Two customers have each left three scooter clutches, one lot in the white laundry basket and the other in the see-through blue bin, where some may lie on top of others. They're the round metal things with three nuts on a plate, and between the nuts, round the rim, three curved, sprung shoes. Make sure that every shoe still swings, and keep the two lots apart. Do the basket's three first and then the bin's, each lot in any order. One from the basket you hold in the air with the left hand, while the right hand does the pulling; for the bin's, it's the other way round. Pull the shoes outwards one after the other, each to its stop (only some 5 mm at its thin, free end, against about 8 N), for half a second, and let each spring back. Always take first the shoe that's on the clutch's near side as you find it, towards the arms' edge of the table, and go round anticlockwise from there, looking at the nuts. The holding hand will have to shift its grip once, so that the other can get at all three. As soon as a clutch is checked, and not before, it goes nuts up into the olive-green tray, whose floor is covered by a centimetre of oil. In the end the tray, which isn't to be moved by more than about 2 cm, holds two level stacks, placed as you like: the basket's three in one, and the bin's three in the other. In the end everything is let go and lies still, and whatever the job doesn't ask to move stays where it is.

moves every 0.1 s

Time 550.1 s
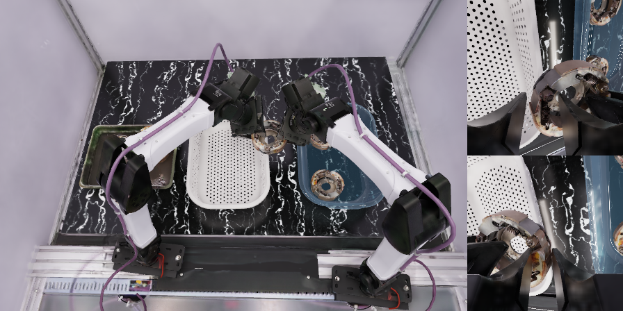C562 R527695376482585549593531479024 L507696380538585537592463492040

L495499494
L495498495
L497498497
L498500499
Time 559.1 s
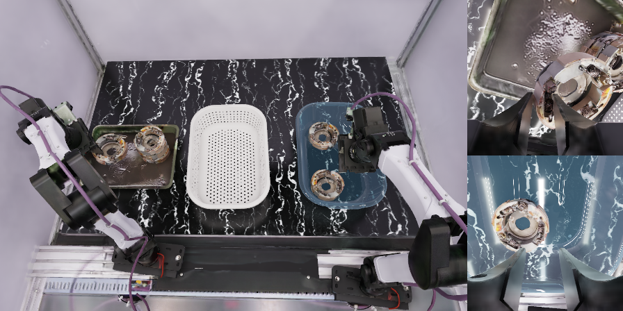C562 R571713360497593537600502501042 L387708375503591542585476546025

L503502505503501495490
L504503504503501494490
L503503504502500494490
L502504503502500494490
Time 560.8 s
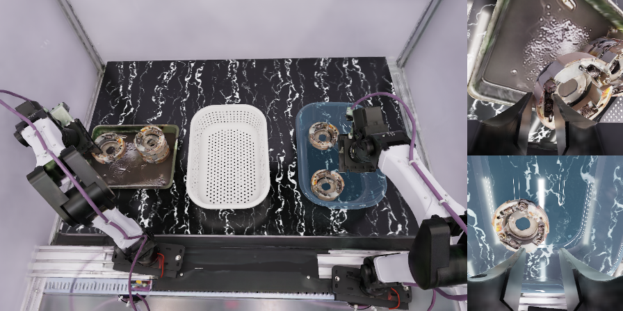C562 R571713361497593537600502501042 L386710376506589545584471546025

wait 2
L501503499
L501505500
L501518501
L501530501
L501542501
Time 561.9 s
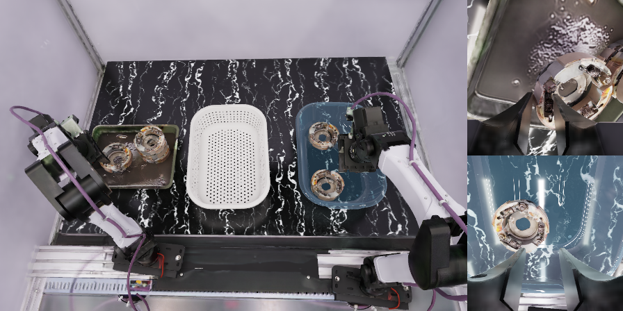C562 R571713361497593538600502501042 L387724376508590543583470547025

L497523504502500502490
L499522502
L500520501
L501517500
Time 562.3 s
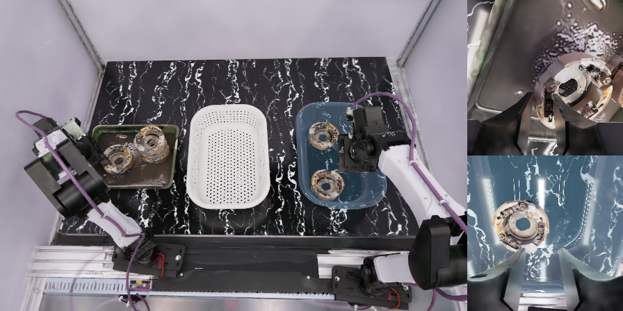C562 R571713361497593538600502501042 L386728376507589544584471547025

L501516500
L502517499
L502518498
L503516498
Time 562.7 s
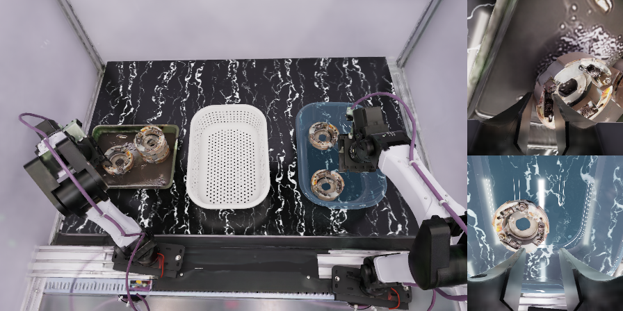C562 R571713361497593538600502501042 L386731377506589545584471546025

L503513498
L502510498
L502508498
L503508498
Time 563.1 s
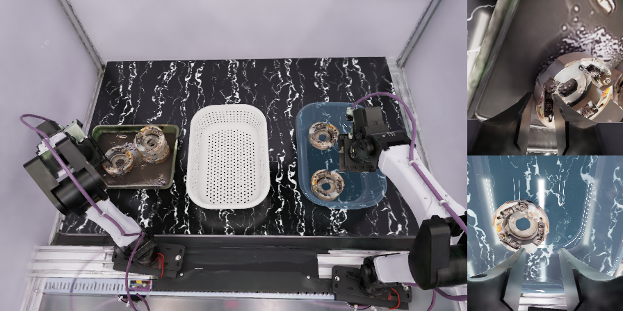C562 R571713361497593538600502501042 L386732377506589545584471546025

L503508497
L503508497
L502505498
L501502500
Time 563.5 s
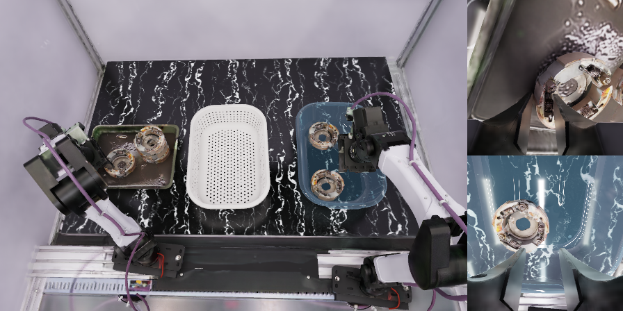C562 R571713361497593538600502501042 L386734376507589544583471547025

hold
hold
hold
hold
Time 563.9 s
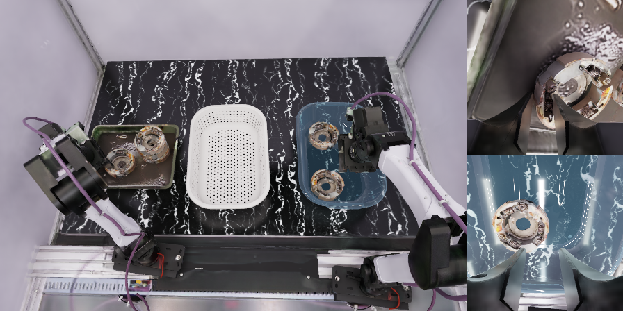C562 R571713361497593538600502501042 L386734376506589545584471546025

hold
L500503499
L500507499
L500510496498500500490
L500512494497500500490
L500510494497500500490
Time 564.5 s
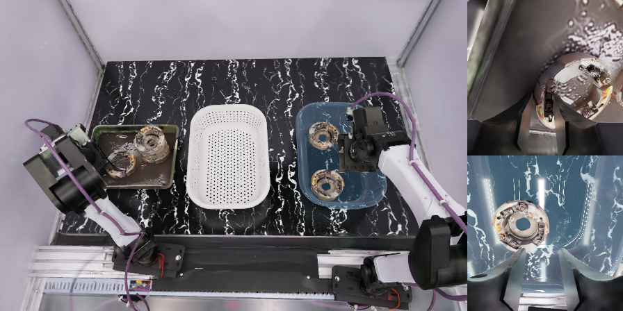C562 R571713361497593538600502501042 L387736376507589544583471547025

L499506496
L499506496498500501516
L499506496498500501516
L499506496498500501515
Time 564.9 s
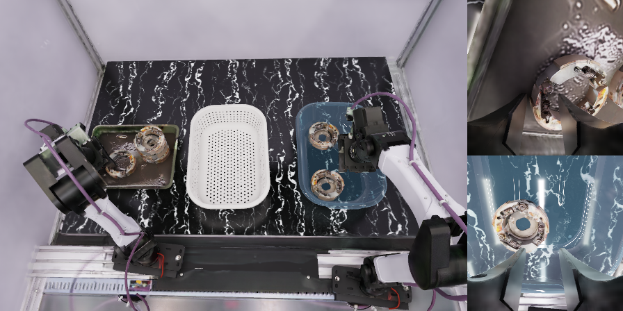C562 R571713361497593538600502501042 L387735377508588547583468545039

L498508492495500502500
L498509490494499502500
L498509489494499502500
L498508490494499502500
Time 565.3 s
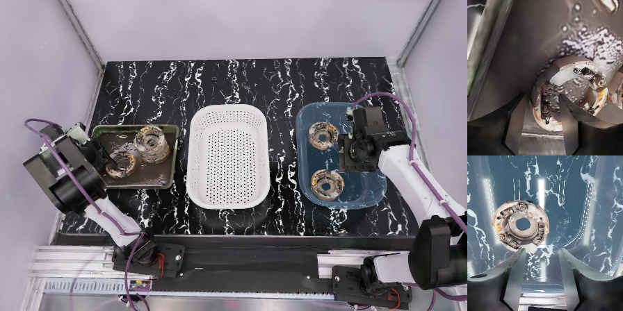C562 R571713361497593538600502501042 L387735377507588546584469545040

L499505491495499502500
L500501494496500501500
L501487497
L501474499499500499500
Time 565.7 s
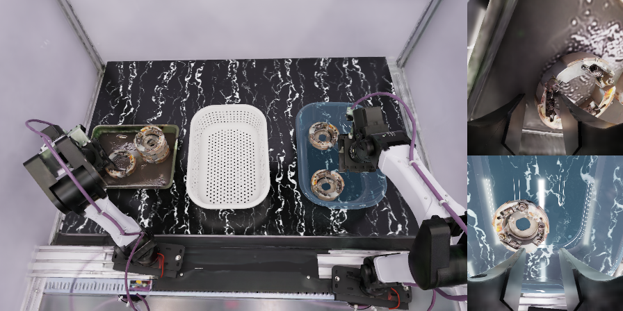C562 R571713361497593538600502501042 L387736375507590543583471547040

L503452502503503501500
L503431506508506503500
L509416507513513506500
L517413504515519506500
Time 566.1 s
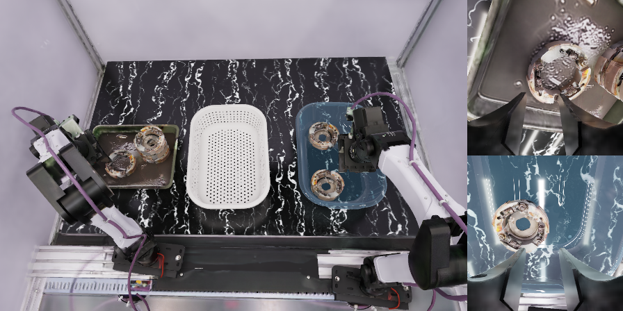C562 R571713361497593538600502501042 L387720375505588547586472543040

L531418499515524505500
L542424496514526504500
L550427494514527504500
L553428493515526504500
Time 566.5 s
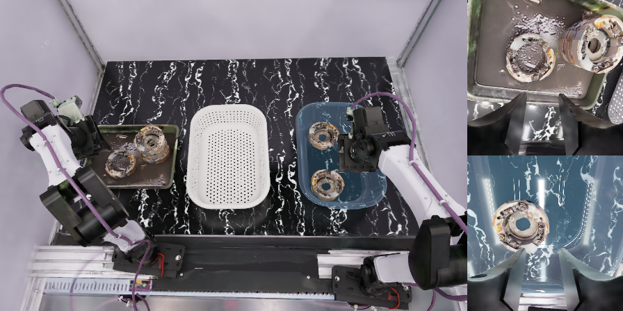C562 R571713361497593538600502501042 L397700374510583555594474521040

L556430492515525504500
L559434491515524504500
L564441490515525504500
L567447488515525504500
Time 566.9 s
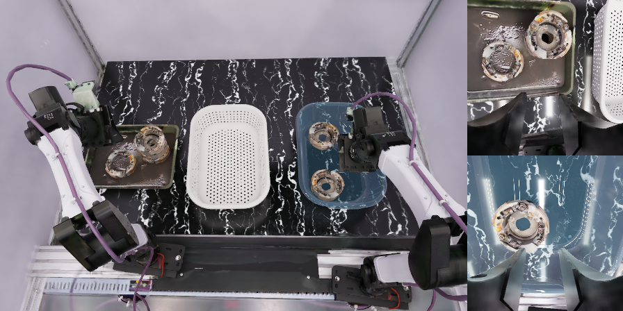C562 R571713361497593538600502501042 L414683371519576562598479496040

L563459488514523503500
L556468490514520503500
L547475492513517503500
L545484493512515503500
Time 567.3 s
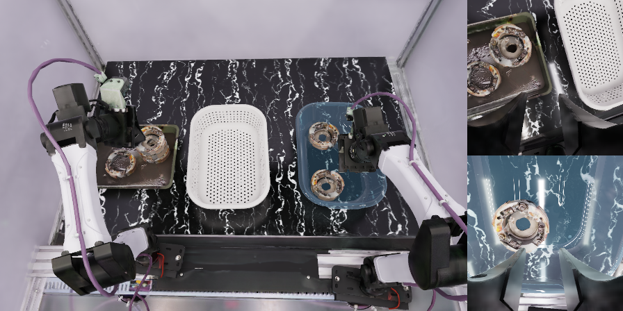C562 R571713361497593538600502501042 L431674367531569565595486471040

L544493495511514503500
L540498496510512503500
L539496498512511503500
L539494500513511503500
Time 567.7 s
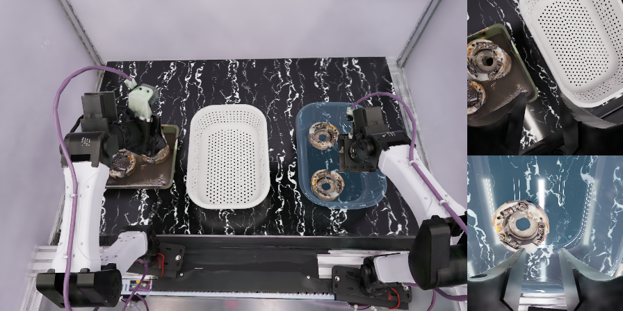C562 R571713361497593538600502501042 L446676363540566563588491453040

L537493501514510503500
L538492502514510503500
L539492503514509503500
L538492503514509502500
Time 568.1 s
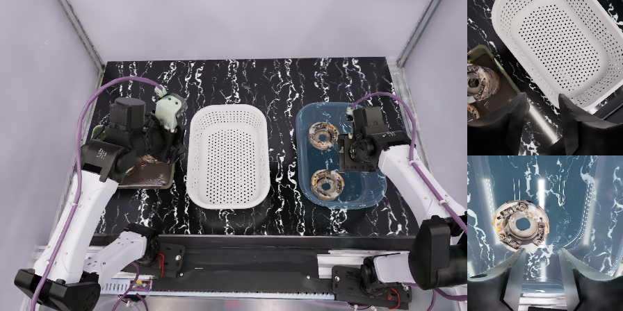C562 R571713361497593538600502501042 L459677359548563562579500438040

L539492503515509502500
L539491504515509501500
L538489504515508500500
L540489504516510500500
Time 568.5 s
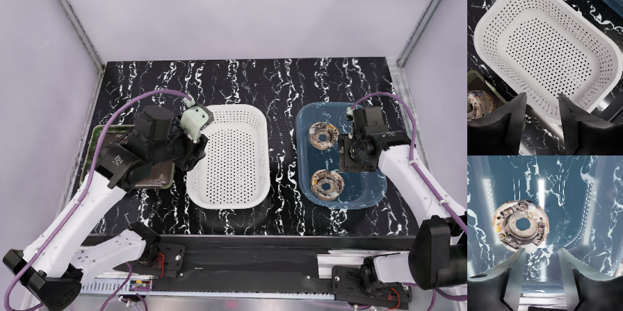C562 R571713361497593538600502501042 L471678357555559560568510428040

L540491505515511501500
L535492505513509501500
L531490506514510501500
L527490506514510501500
